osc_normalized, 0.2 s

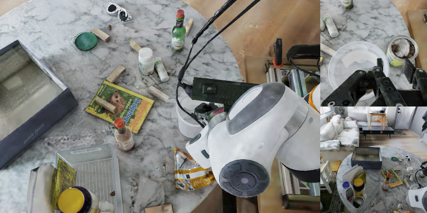R 297 36 183, -6 -71 -70, -100 8 0, 34. Camera 428 365 816, 3 -45 -89, -100 -7 0

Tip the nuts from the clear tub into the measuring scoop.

[0.004, -0.023, -0.061, 0.000, 0.000, 0.000, 0.18]
